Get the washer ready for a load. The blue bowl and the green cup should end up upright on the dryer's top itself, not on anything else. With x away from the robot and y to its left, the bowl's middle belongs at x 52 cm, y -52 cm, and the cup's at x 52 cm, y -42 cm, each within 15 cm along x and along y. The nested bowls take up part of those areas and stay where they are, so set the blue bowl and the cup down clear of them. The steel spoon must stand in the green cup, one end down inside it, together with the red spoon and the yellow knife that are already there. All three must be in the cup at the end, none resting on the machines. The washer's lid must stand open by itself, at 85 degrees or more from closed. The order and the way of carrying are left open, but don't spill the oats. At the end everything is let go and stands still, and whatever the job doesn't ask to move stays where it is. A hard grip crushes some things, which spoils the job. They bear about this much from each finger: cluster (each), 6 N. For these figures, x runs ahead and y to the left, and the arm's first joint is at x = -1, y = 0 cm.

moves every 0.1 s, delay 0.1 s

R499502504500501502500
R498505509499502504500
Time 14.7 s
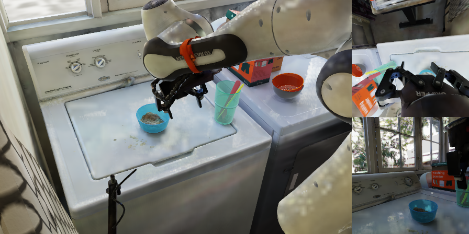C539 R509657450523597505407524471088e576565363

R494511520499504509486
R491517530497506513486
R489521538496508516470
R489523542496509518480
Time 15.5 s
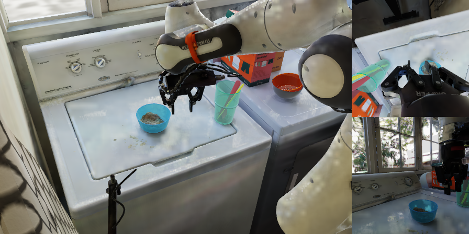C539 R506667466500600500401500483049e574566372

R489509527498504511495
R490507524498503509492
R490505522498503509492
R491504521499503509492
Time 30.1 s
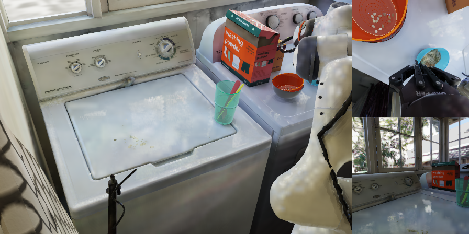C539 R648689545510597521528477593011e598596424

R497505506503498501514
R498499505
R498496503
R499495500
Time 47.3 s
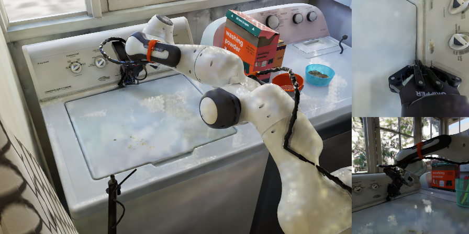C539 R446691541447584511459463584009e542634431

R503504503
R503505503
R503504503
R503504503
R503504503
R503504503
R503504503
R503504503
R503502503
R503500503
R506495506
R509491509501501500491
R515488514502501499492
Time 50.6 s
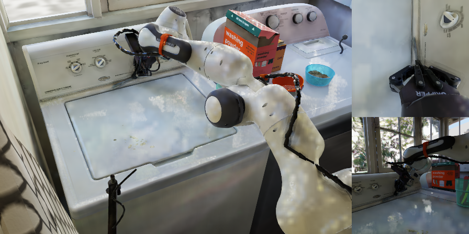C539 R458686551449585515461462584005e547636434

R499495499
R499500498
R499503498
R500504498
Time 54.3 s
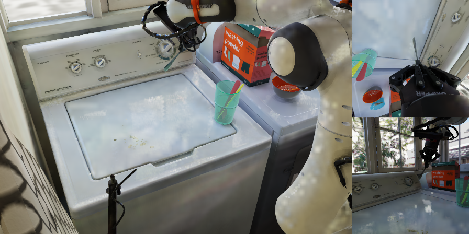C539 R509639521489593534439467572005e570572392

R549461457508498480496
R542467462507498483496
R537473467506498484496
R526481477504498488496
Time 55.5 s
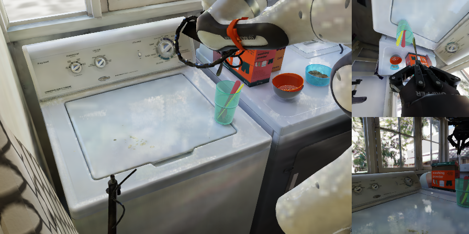C539 R543625495525583550425484565005e584565357

R510492493504499493496
R506491496504498494496
R505491499504498495496
R503490501504498495496
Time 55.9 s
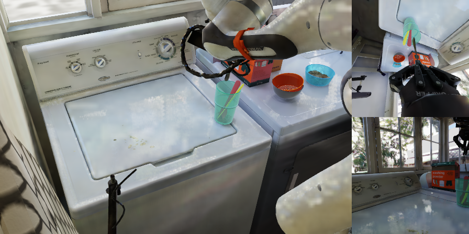C539 R548627491530581551424487564005e585565352

R503490502504499496496
R502490503504498496496
R500490504504498496496
R497489506504498497496
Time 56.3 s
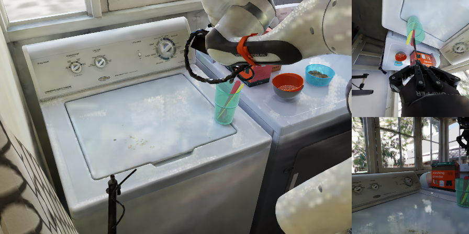C539 R551627489532579552424489564005e586566350

R495488507504498498496
R493487509503498499496
R493487509503499499496
R493487510503499499496
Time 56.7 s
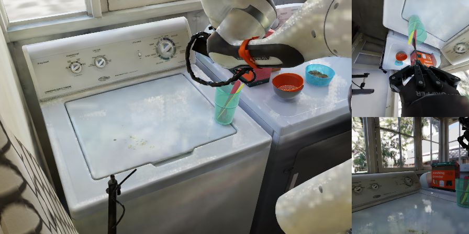C539 R551628488533578553424490564005e587566348

R493487510503499499496
R494488509503499499496
R495490508
R497494507
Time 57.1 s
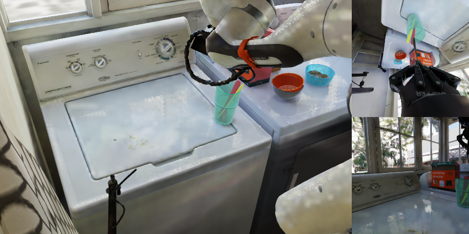C539 R550625489533577555423488563005e586566348

R498498505
R498501504
R499503503
R499503502
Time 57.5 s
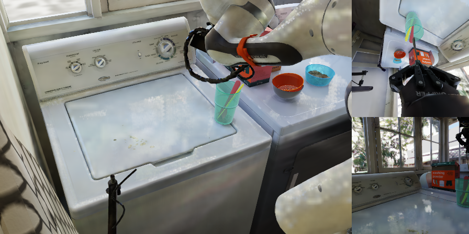C539 R550624491533576556423488562005e586566349

hold
hold
hold
R501499498
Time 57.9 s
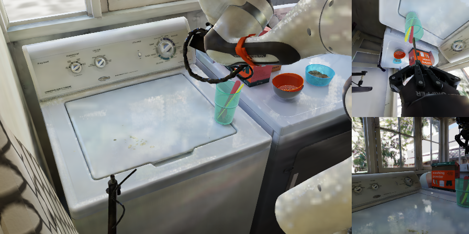C539 R549625491533576555423488563005e585566350

R501499498
R501499498
R501499498
R501499498
R501499498
R501499498
R501499498
R501500498
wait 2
R501501498
R501501498
R499503500
R498505502
R495511506500499502496
R492517510501499503496
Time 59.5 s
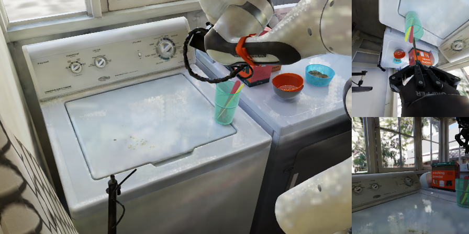C539 R549624491533576555423488563005e585566350

R489526513502499504496
R488533515502499504496
R490539513501499503496
R492542511
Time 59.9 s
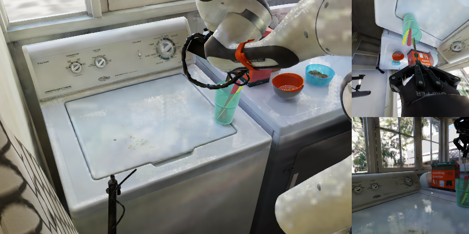C539 R547630493531576556423485562005e584565352

R494544508
R494544506
R494543505
R494540504
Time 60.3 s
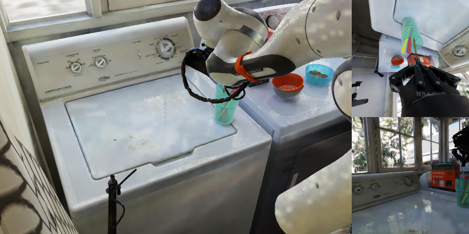C539 R547642494531577556423485562005e583565356

R494531505
R494526505
R494522505
R494520504
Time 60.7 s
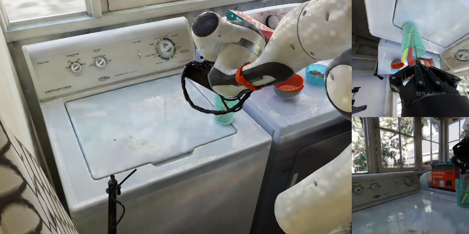C539 R546651494531577556423485562005e581565359

R495518504
R495516504
R495515504
R495514504
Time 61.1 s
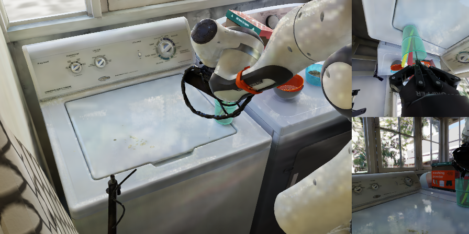C539 R546655494531576556423485563005e581565360

R495513504
R495512504
R495511504
R495509504501499501518
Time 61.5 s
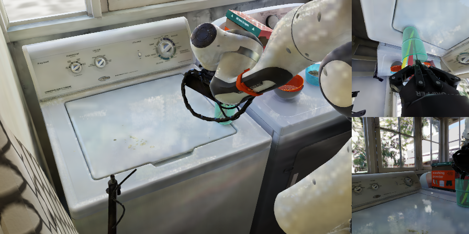C539 R546658494531576556423485563005e580565361

R495507504501499501518
R495506504500499501516
R496506504500499502507
R496506504
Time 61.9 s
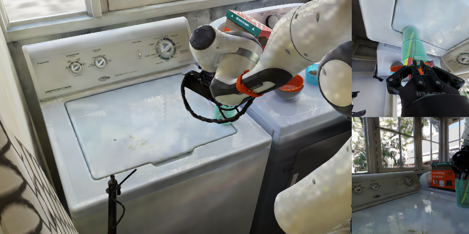C539 R545658494532576557423485562023e580565362

R497505504
R498504503
R498502502
hold
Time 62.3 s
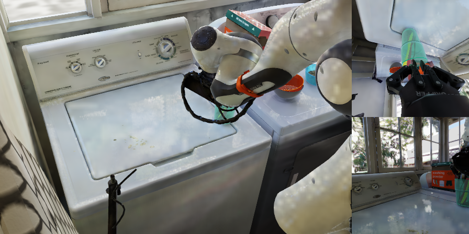C539 R545660494530577557423484562023e580565363

hold
R500498501
R500498501
R500498501
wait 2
R500497499
R499495497
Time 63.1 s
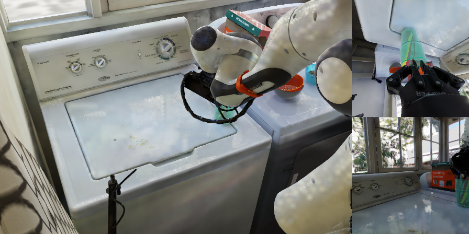C539 R544660495530576557423484562023e580565363

R497490493
R496484489
R497480486496500500500
R499477483492500501500
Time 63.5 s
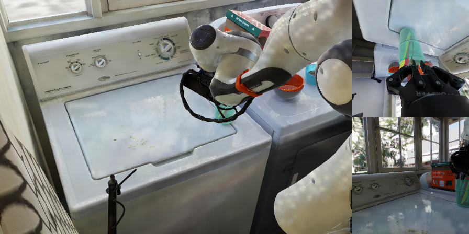C539 R543658495529576558423483561023e580565362

R503477484486499503500
R506479486481499504500
R510481489477498505500
R510483490475497506500
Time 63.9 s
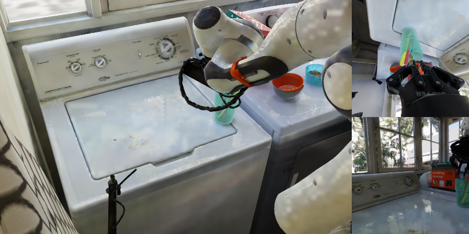C539 R544651493526583550423486563023e581565360

R507486491475496507500
R503489493475496507500
R499494494479496506505
R496497495482497505505
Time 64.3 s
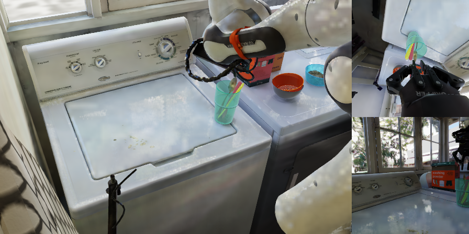C539 R549646492520593532423494564024e583565362

R493501495487497503500
R492502493491498502500
R492503492493498502500
R493503490494498502500
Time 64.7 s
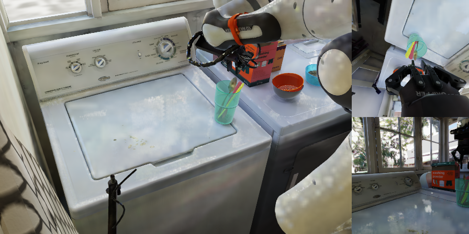C539 R549645493518595525423498563029e582565366

R494502490494498502500
R495501490494498502500
R496501493495499501500
R497500496
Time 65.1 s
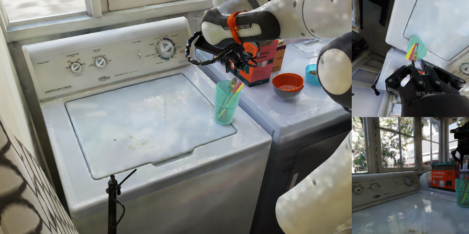C539 R548645491517596522422499562029e582565366

R498501499
hold
hold
hold
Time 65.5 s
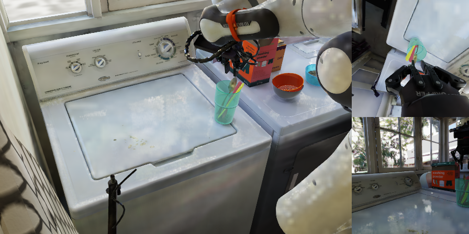C539 R547645491516597520422501562029e582565367

hold
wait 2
R500500499500497500500
R499500498500495501500
R496501497499488501500
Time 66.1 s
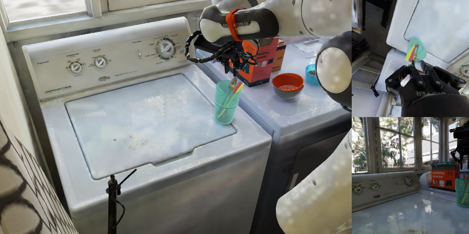C539 R547646491516597520421501561028e582565367

R494501496498482502500
R492502496497478502500
R491502495498475503500
R490502496498474503500
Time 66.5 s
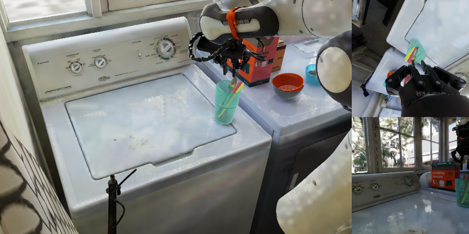C539 R545646490512598517412503547028e582565368

R490502496498473504500
R490503495498473504500
R491503495499473504500
R491503495499473503500
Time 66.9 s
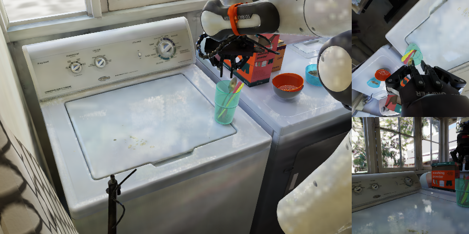C539 R542647488505599514402502521028e583565368

R491503495499473503500
R490504495499473503500
R491504495498473503500
R492506496498475503500
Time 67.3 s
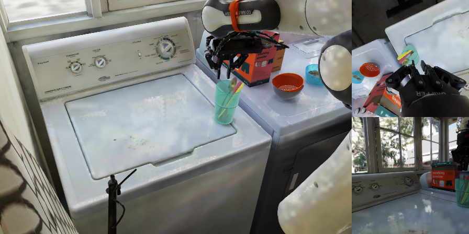C539 R539647487499599511400500493028e583565368

R493508496498477502500
R495513498498484501500
R497518499499489501500
R498522501500494500500
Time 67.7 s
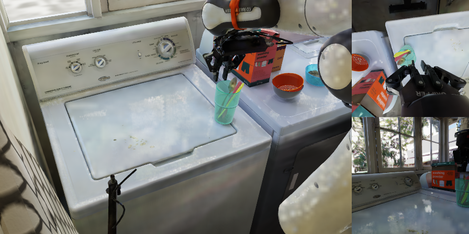C539 R537649486494600508404497471028e583565369

R499525502
R498529503
R498531504
R498530504
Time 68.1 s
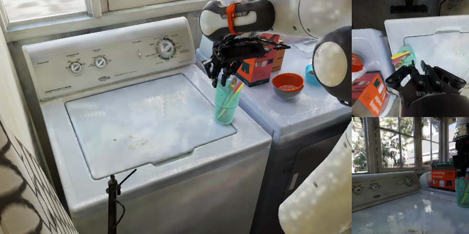C539 R536655486495600505406497467028e582565372

R499528504
R499521504503501502500
R499516503503501502500
R500509502503501502500
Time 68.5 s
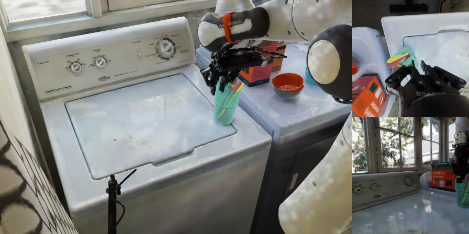C539 R536663486495600505405497468028e580566374

R500505502503500501500
R501503502503500501472
R501503502503500501472
R501503502503500501475
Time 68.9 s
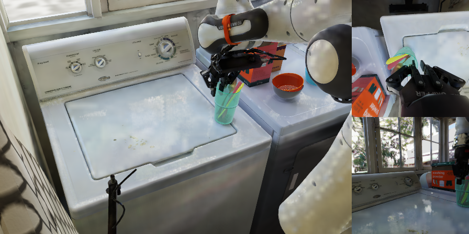C539 R536664487495600505405497468020e580566374

R501503502503500501486
R501503501
R501503499
R501503498
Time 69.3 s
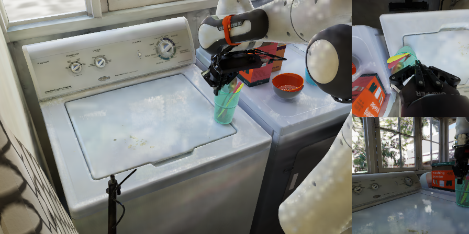C539 R536664487494600507405497468004e580566374

R501503498
R501503499
R500503499
R500503499
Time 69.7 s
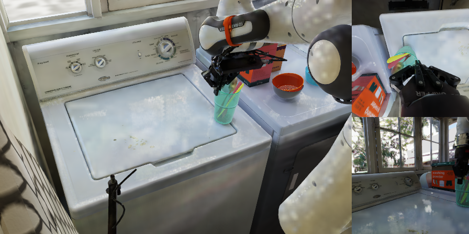C539 R536664487494600508405496468004e581566374

R500500499
R500496499
R500483499
R500471499
R500465499
R501462498
R502470497
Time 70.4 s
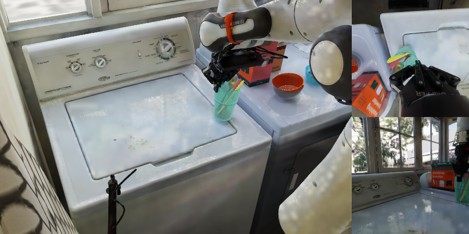C539 R535660488493599509406496468004e581565372

R502479496
R502486496
R502489497498500498497
R502490497498500498497
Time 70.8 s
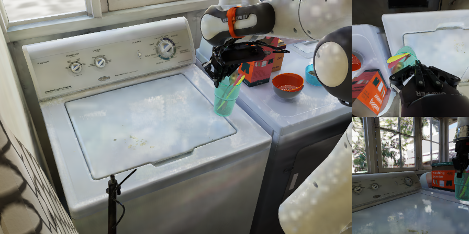C539 R535656488492599510406496467004e582565371

R502490497
R501490498
R501493499
R501496499
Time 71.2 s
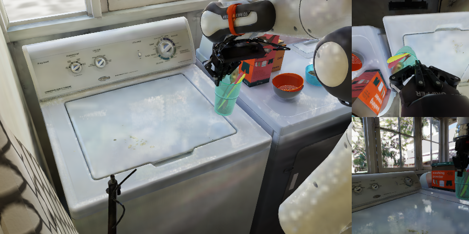C539 R536654487493599508406496467004e582565371

hold
hold
hold
hold
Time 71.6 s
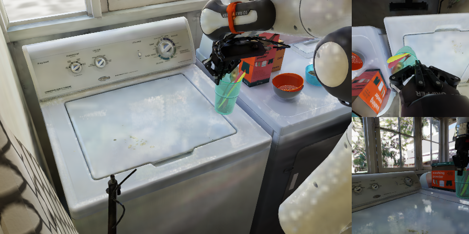C539 R536653487494599508406496467004e582565371

hold
hold
hold
R506500501500502500497
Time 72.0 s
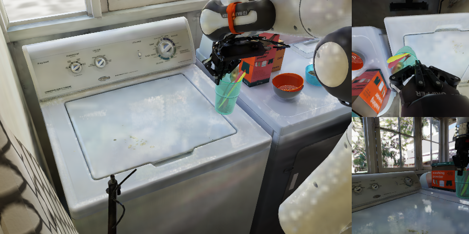C539 R536653487494600508406497467004e582565371

R511499502
R525496506500504500497
R538493508499505500497
R535493507499504500497
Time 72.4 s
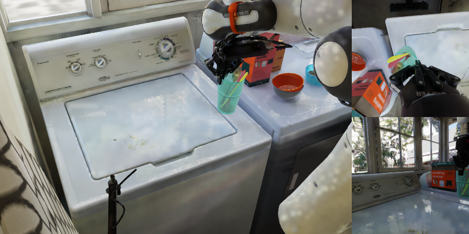C539 R539653488495600508405497470004e582565371

R538491508500504500497
R539490510500503500497
R543489511500504500497
R534491509
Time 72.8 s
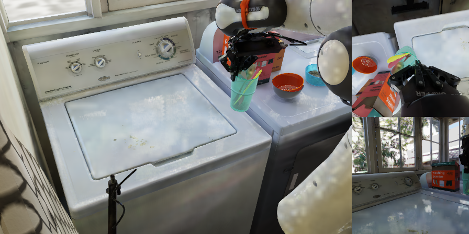C539 R551651490496600508403498477004e584565370

R535491510500502500497
R537491510499502500497
R542490512499503500497
R534492510
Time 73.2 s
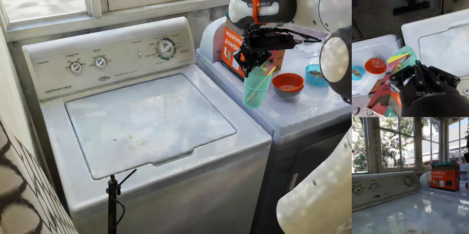C539 R562648492496600508402498482004e585565369

R535492512500502500497
R537492513500502500497
R542492514499503500497
R534494513
